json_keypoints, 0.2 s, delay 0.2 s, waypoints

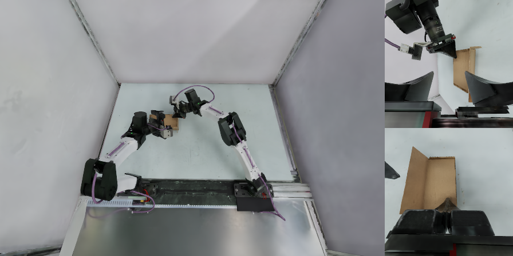R 437 138 69, 0 90 -43, 100 1 1, 0. L 353 182 156, 63 -63 -45, -58 0 -81, 88. Camera -179 2 985, 50 2 -87, 1 -100 -1
{"right": {"points": [437.8, 30.4, 121.1, 427.3, 138.4, 68.8, 447.3, 138.6, 69.1]}, "left": {"points": [277.1, 257.5, 210.5, 321.2, 181.7, 112.4, 384.0, 181.6, 200.0]}}

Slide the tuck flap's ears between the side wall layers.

{"right": {"points": [435.9, 30.7, 120.5, 423.9, 137.5, 66.1, 443.9, 137.6, 65.7]}, "left": {"points": [296.6, 253.7, 184.9, 340.5, 177.8, 86.7, 404.3, 178.7, 174.3]}}
